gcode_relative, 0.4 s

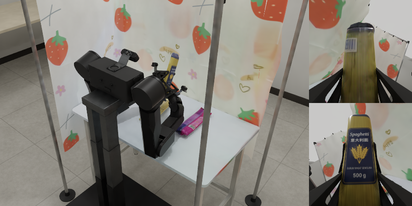R 395 5 243, 33 75 58, 87 1 -50, 65. L 425 0 297, 32 -77 56, -87 0 50, 65. Camera -909 -1002 1225, 63 53 -56, 64 -76 0

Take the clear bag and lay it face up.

T1 G91 G1 X-0.6 Y0.1 Z0.1 A-0.4 B-0.1 C0.1 S23.9
T2 G91 G1 X-1.1 Y-0.6 Z1.0 A-0.1 B-0.9 C-0.1 S100.0
